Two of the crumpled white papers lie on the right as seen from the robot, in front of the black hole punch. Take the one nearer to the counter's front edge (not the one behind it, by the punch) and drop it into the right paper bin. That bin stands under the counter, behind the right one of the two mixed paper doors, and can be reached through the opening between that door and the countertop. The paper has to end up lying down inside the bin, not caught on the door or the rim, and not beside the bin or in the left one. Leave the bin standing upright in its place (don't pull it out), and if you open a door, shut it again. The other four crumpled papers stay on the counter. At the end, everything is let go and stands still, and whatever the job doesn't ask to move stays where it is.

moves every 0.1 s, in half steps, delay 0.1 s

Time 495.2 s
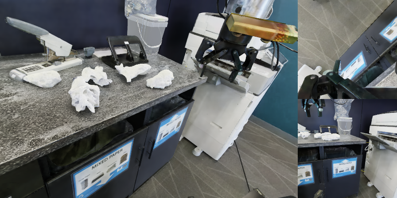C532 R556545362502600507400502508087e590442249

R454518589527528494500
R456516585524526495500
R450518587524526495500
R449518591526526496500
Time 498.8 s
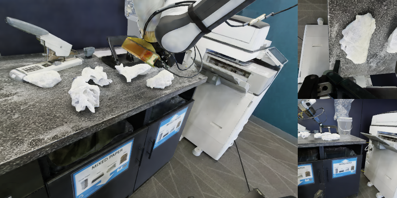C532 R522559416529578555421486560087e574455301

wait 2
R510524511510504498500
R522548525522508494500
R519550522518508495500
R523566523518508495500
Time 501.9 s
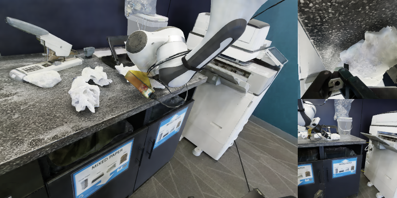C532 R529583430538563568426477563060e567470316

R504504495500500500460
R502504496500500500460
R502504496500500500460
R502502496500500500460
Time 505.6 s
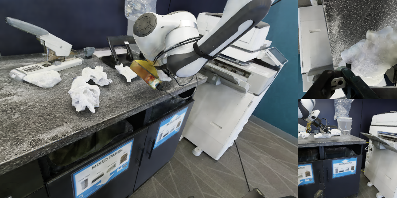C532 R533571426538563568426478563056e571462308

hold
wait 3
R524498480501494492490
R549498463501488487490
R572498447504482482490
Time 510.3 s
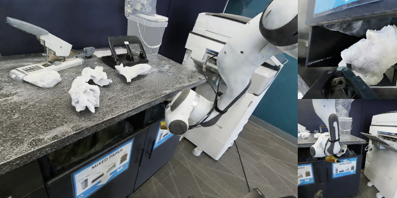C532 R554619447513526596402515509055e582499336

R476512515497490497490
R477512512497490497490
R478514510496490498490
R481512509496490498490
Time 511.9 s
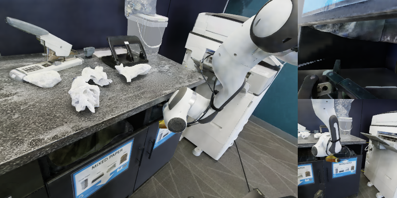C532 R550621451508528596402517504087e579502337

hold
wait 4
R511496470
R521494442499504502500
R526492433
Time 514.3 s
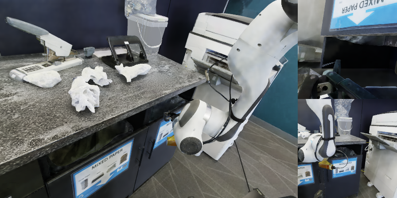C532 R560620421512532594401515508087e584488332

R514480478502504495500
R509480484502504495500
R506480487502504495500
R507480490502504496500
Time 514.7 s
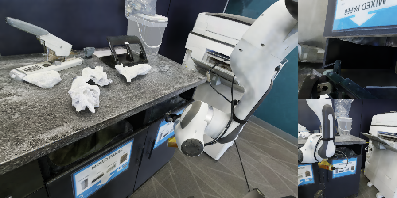C532 R561620420513532594401515509087e585487331

R508480488502504495500
R509484489500504496500
R508490492
R506494496
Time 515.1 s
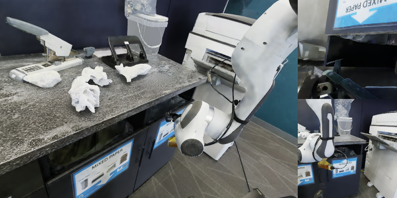C532 R562618419514531594402515510087e586486331

hold
hold
hold
R497504501
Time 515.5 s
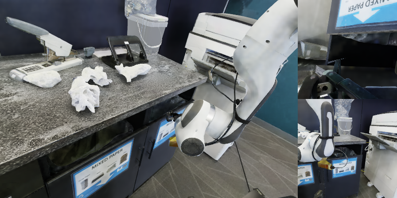C532 R562617418515532594402516511087e586485331

R497504501
R497504501
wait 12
R498500504
R498500504
hold
hold
hold
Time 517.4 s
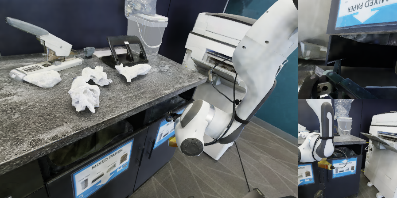C532 R562618418515532594402516511087e586485331

hold
hold
hold
hold
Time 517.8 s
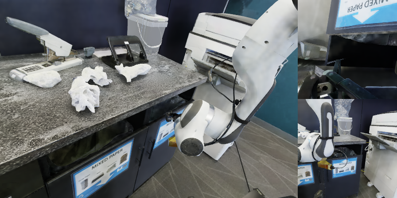C532 R562618418515532594402516511087e586486331

hold
hold
hold
hold
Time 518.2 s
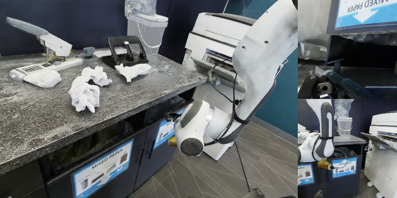C532 R562618418515532594402516511087e586486331

hold
hold
hold
hold
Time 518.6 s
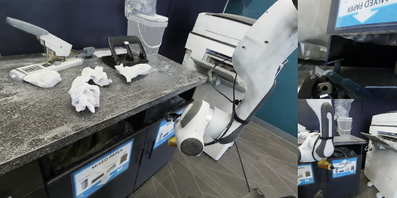C532 R562618418515532594402516511087e586486331

done
